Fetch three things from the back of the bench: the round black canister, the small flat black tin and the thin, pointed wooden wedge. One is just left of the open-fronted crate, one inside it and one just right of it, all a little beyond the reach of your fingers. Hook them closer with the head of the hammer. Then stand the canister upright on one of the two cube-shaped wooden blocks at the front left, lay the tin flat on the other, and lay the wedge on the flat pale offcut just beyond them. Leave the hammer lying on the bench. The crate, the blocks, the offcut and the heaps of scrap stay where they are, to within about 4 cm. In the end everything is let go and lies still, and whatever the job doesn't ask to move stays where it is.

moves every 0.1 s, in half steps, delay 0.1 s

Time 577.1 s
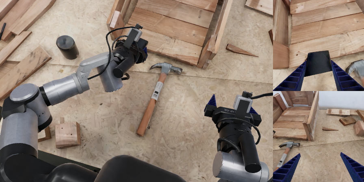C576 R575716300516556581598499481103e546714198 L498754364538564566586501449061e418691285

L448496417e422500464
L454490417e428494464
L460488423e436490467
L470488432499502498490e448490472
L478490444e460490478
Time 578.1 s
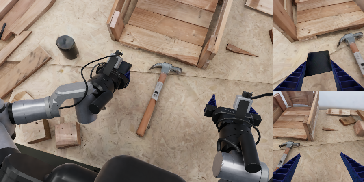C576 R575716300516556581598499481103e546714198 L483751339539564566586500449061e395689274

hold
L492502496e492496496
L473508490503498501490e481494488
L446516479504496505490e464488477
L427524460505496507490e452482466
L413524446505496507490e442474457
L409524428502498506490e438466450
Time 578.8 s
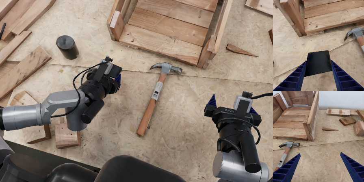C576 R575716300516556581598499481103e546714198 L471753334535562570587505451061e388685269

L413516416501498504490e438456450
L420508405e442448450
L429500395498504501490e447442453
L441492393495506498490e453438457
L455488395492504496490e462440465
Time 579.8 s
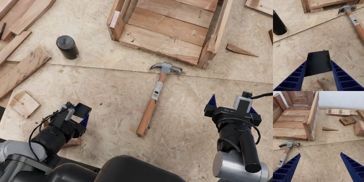C576 R575716300516556581598499481103e546714198 L445750294540564566586500448061e367661251

L499500496
hold
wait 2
L491504493e499494503
L471508472499498503490e499486503
L446512449e497478503
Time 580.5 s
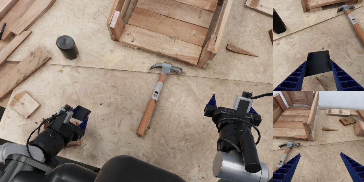C576 R575716300516556581598499481103e546714198 L443750291540564566586500449061e367660251

L435510430499500504490e496472501
L434504421499500503490e496472501
L448494429497502499490e496474501
L466494452e499480503
L484498478e500492500
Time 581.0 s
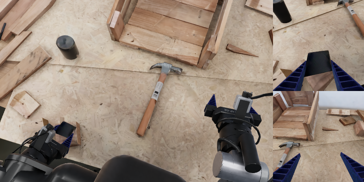C576 R575716300516556581598499481103e546714198 L430750275540564566586500449061e366654252

L496500495
hold
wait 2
L498506501
L498512501
L502514499
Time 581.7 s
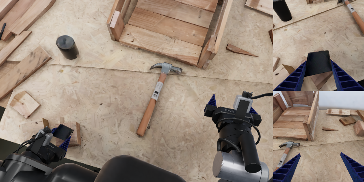C576 R575716300516556581598499481103e546714198 L429750274539564566586500448061e366653252

L502512499
L503512501
L501512502
L501508502
L503508501
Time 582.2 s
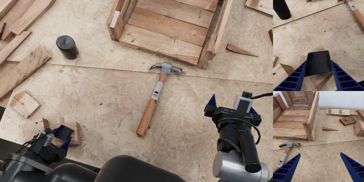C576 R575716300516556581598499481103e546714198 L428753274539564566586500448061e366656251

L503508501
L503510501
L500510500
L502510499
L503510501
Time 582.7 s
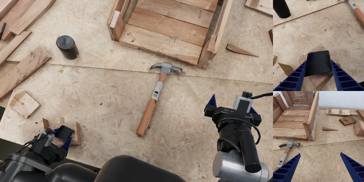C576 R575716300516556581598499481103e546714198 L428755274539564566586500449061e366657250

L503510501
L501510502
L503506501
hold
hold
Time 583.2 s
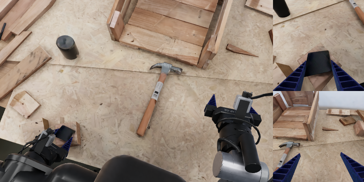C576 R575716300516556581598499481103e546714198 L429757274539564566586500449061e366659250

hold
L500502500499500498520
L500502500499500498520
L500502500500500500517
hold
hold
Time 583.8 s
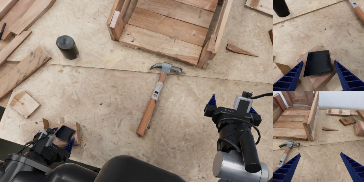C576 R575716300516556581598499481103e546714198 L429757274540564566586500448079e366659250

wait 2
L500486500
L500476500
L499472498
L501472496
L501470496
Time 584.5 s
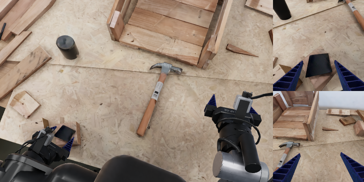C576 R575716300516556581598499481103e546714198 L429753274540563566586500449079e366655251

L498470494
L498472494
L499484496
L499496496
L499500496
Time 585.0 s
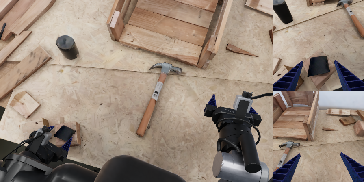C576 R575716300516556581598499481103e546714198 L429747274540563566586500449079e366650253

L499502496
L499502496
L499502496
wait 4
R498502501e500500500
R489512506497502503500e499500503
R477524512494504508500e498500507
R462534520493502511500e498500511
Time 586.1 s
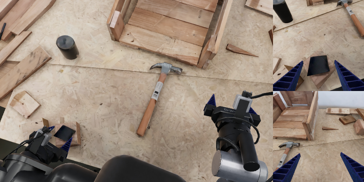C576 R574717301517557580598501479103e546714198 L429747274540564566586500449079e366650253

R455546522491504512500e496500512
R443554526490506514500e495500517
R433560526488506513500e496498518
R426566524485508512500e495498521
R420570520484508510500e495498521
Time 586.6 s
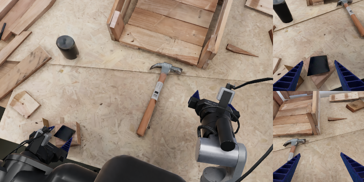C576 R562730306516566574595510471103e545714202 L429747274540564566586500449079e366650253

R416570515487508505500e492498520
R417570510487510500500e492498520
R415570504490508497500e493498522
R420566501494508494500e492498520
R425562497497508491500e492498520
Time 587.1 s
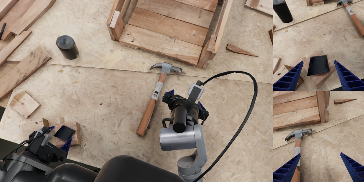C576 R542748309522573565591509459103e543713207 L429747274540564566586500449079e366650253

R430554495502506487500e492496520
R433548492505502483500e493498517
R440540491510500481500e493498515
R444532492515498482500e494498513
R449526493517496483500e496498512
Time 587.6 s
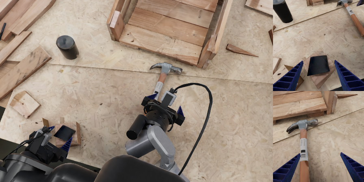C576 R527760307535566567588501453103e542712211 L429747274540564566586500449079e366650253

R456520494520492485500e496498512
R458514496521490486500e497498510
R464512494519490489500e497498510
R466506495518488490500e496498508
R469504496516488492500e498498507
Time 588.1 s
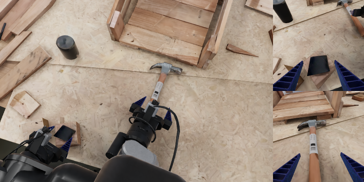C576 R518763306538548579590499457103e541712214 L429747274540564566586500449079e366650253

R476502498515490495500e498498507
R482502498511492494500e498498505
R489502498505494496500e497500503
R494500500e498500501
R496500501
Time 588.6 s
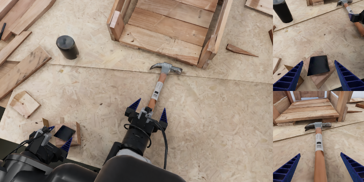C576 R513764305535539585593500462103e541712215 L429747274540564566586500449079e366650253

hold
hold
hold
R497520499500500500460
R500536500500500500460
R501540497499498498468
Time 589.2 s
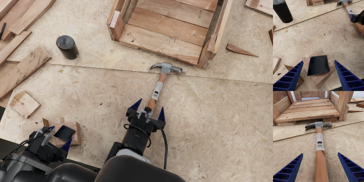C576 R513766306534539586593500463081e540712215 L429747274540564566586500449079e366650253

R501530497499498498487
R497524499500500500495
R497520499
R499518498e496496512
R499514498e498496513
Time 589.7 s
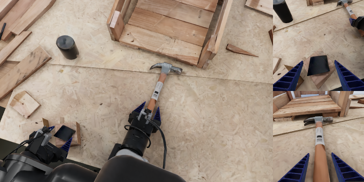C576 R513773306534539586593500463058e537712215 L429747274540564566586500449079e366650253

R498510501
R497512499
R498512501
R498508501
R499510498
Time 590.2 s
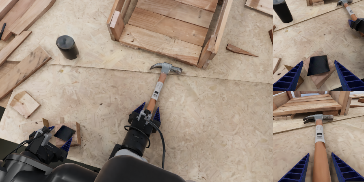C576 R513775306534538586593500463058e536711217 L429747274540564566586500449079e366650253

R501510496
R501510496
R501510496
R501510496
R501510496
R501510496
R501510496
R501510496
R501510496
R501510496
R501510496
R501510496
R501506496497498499460
R501504496497498499460
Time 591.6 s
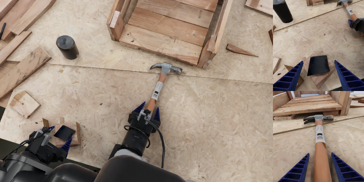C576 R513775306534537586593500463051e536711217 L429747274540564566586500449079e366650253

R502504495498500501460
R501504496498500501468
R501504496498500501468
R501504496498500501468
R501494497
